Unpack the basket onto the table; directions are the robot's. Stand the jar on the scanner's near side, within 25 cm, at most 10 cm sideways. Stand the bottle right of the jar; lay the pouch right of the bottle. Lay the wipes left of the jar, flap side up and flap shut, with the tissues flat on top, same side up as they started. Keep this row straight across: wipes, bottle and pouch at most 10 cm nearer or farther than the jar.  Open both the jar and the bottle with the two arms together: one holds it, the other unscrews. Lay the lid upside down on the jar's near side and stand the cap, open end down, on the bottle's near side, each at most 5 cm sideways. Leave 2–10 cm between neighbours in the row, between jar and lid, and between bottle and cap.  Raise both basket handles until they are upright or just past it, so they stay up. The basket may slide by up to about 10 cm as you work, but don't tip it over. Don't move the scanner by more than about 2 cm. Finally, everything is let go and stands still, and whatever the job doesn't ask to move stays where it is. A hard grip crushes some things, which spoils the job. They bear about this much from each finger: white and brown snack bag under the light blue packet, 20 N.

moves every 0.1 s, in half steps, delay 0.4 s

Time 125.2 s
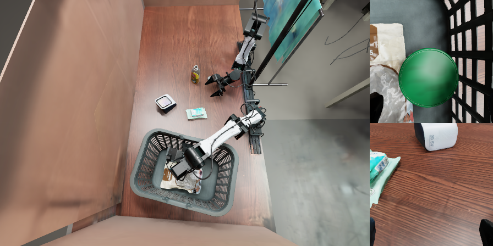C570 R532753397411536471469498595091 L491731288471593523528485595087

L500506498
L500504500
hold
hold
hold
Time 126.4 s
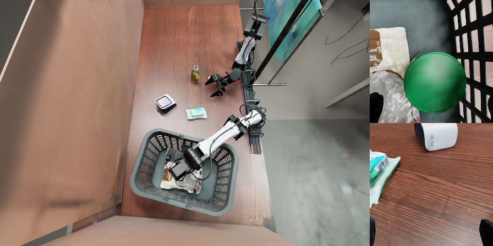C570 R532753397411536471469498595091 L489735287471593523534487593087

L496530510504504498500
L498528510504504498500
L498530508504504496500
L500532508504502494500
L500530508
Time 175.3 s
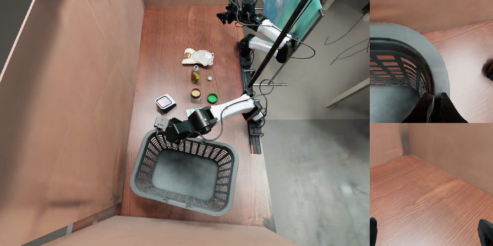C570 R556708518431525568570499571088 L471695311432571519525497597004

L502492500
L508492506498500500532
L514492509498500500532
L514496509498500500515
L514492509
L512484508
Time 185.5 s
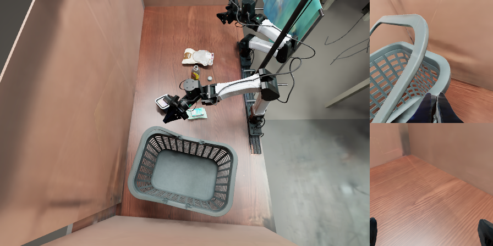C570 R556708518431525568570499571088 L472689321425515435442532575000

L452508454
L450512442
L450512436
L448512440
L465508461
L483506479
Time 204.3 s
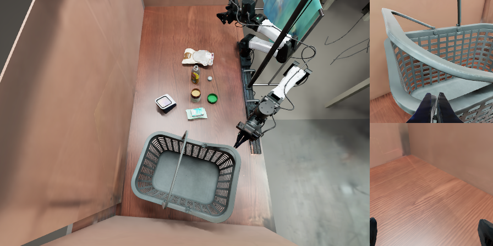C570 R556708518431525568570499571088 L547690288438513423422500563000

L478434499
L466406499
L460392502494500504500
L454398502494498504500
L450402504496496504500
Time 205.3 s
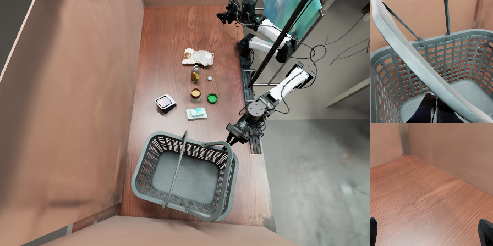C570 R556708518431525568570499571088 L532677287436518425424502566000

L442464512498494504500
L464470505500494504500
L484472501498496504500
L496472498498496506500
L498474498
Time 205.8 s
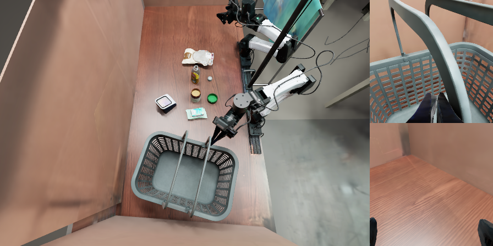C570 R556708518431525568570499571088 L517671290436517425424502565000

L496474498
L496474498
L496482500
L498494500
hold
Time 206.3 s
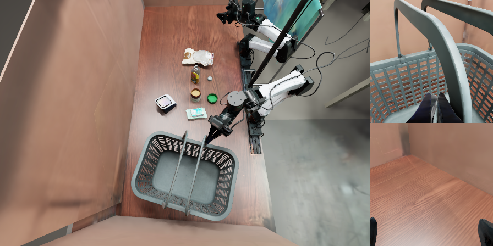C570 R556708518431525568570499571088 L516669290438517424423502563000

hold
hold
R477516485491488486495 L527500517
R457534470483476475495 L553496534
R438542460477466467492 L576490551500504502540
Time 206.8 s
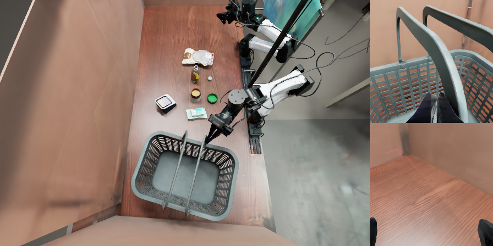C570 R556708518431525568570499571088 L515667290438515423422501563000

R432530459479462469492 L586492557500504504540
R430526457481460469492 L580506561500506502540
R428528453479458469492 L570516563502508500521
R426530449479456469492 L546520540502506498510
R426530449479454471492 L523520515
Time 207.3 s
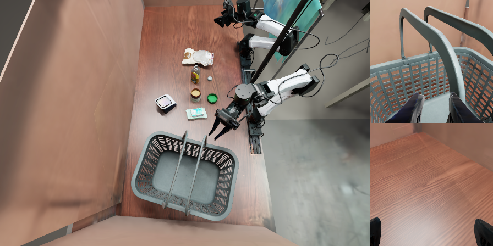C570 R549717513429546554560499580078 L525663298436515425424500565039

R426530447479454471492 L504526500
R426530447477454473492 L500532500502498492500
R430536449477456473492 L500532500502498492500
R434540452479458473492 L500530498502498494500
R442554454479460471492 L500522498
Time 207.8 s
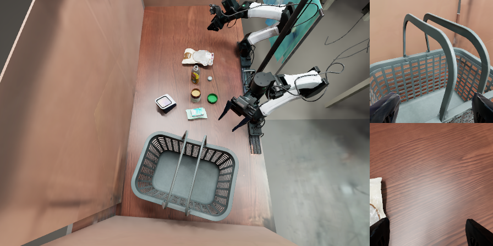C570 R536728505435572525538502593063 L535661306432512428427498568059

R446560456481462469492 L500512498
R452568460483464469492 L500504498
R455572464485466469492
R467546473489474480492
R477518481494482494492
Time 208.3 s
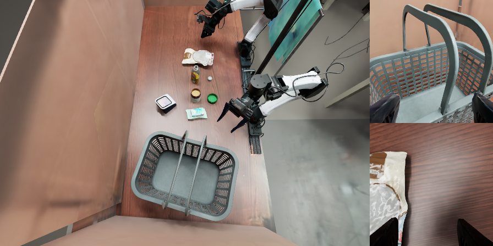C570 R525741498454589498517511598048 L534665306433515427427500568059

R483494487496490502492
R486490489496492504492
R487492486496492504492
R489494486496492502492
R490496488498494502492
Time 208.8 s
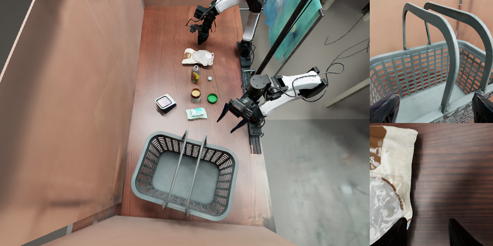C570 R521751495468594488508515599033 L534666306433516427427500568059

R494498492498496500492
R498502496498498500492
R500502500500500500492
R500502500500500500494
hold
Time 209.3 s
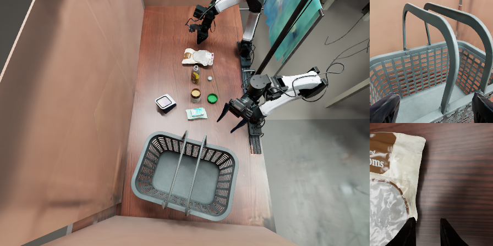C570 R520750493467593486504516599018 L534665306433515427427500568059

hold
hold
hold
R500526500
R500552500
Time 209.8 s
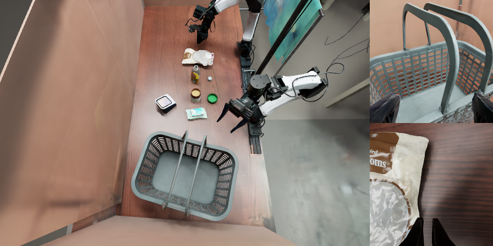C570 R520750493468593485504517598007 L534665306433515427427500568059

R510572496
R528582487496502490500
R527570483498502490500
R523556481498502492500
R521538473498502492500
R523528467498504492500
R521520461498504492500
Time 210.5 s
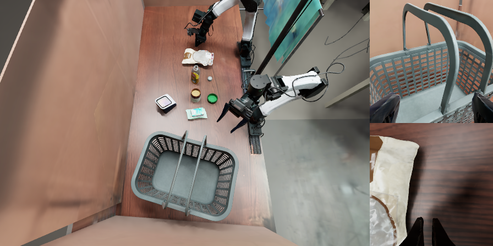C570 R517760493465592486503516599007 L534665306433515427427500568059

R521516461500506492500
R519512463502508494500
R517508463502508494500
R517504479502508494500
R516500495502508498500
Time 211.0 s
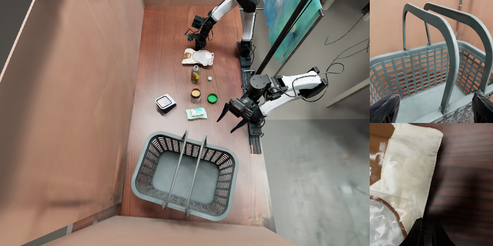C570 R517764486466593484500517598007 L534665306433515427427500568059

R521488523504510500500
R524476541504508502500
R528448553504508510500
R528426561505508520500
R530410555507510526540
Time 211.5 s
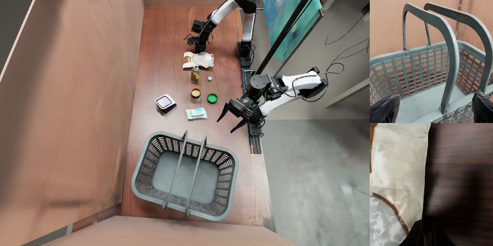C570 R517765481468593483501518598007 L534665306433515427427500568059

R538410547507510528540
R546416544511516526532
R552418544513522526514
R556420544515526525506
R558420546515530525500
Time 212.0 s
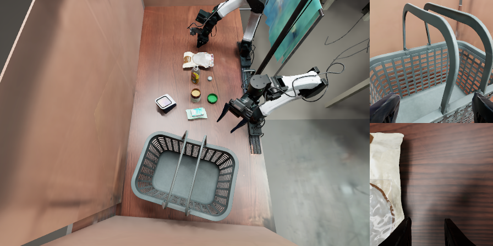C570 R520750492455589490506515599046 L534665306433515427427500568059

R545454532509524514500
R531488519504516504500
R524516509498512494500
R524520507498510494500
R522518509498510494500
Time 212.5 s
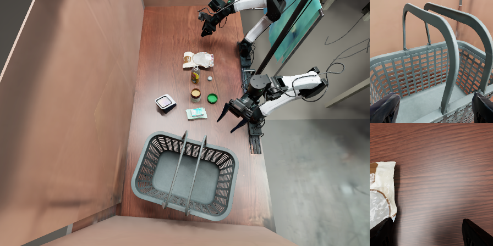C570 R527730501436577505516506599060 L534665306433515427427500568059

R522518509500510494500
R516510507500508496500
R510504506500506498500
R504500504
hold
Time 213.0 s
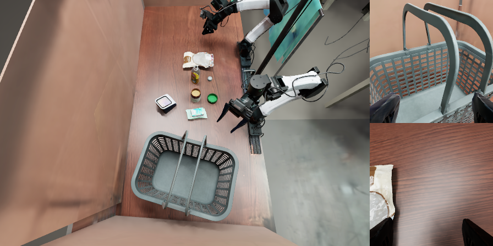C570 R528732501438578506518507598060 L534665306433515427427500568059

hold
hold
hold
hold
hold
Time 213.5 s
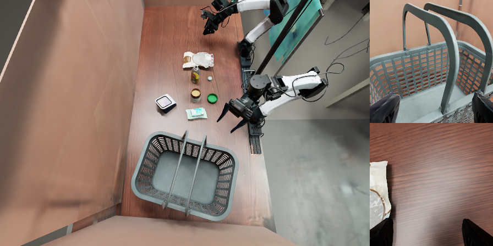C570 R530733502439579508521507598060 L534665306433515427427500568059

hold
hold
hold
hold
hold
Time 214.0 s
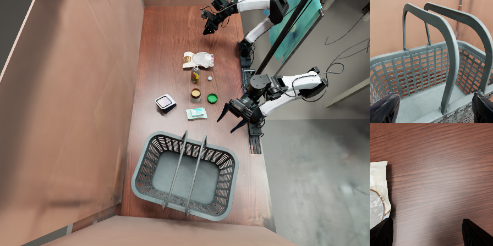C570 R530733502439578508521507597060 L534665306433515427427500568059

hold
hold
hold
hold
hold
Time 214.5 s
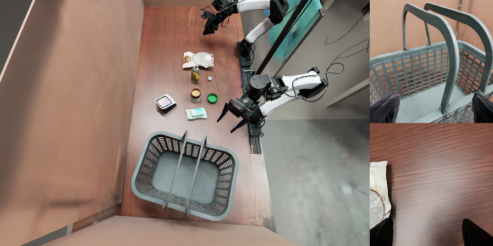C570 R530733502439578508521507597060 L534665306433515427427500568059

done
